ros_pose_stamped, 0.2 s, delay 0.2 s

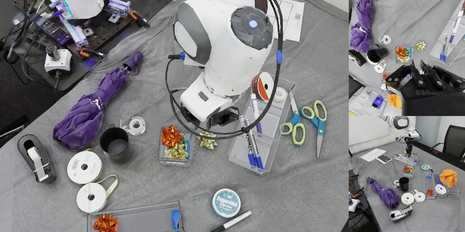R 676 -151 198, -10 -8 -99, 80 59 -13, 26. Camera 832 -431 847, -31 34 -89, 75 66 0
pose: {position: {x: 0.6759, y: -0.1508, z: 0.1978}, orientation: {x: -0.448, y: -0.892, z: 0.059, w: 0.029}}
gripper: {position: 0.0259}

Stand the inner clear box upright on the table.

pose: {position: {x: 0.6708, y: -0.1551, z: 0.1450}, orientation: {x: -0.440, y: -0.896, z: 0.059, w: 0.029}}
gripper: {position: 0.0261}
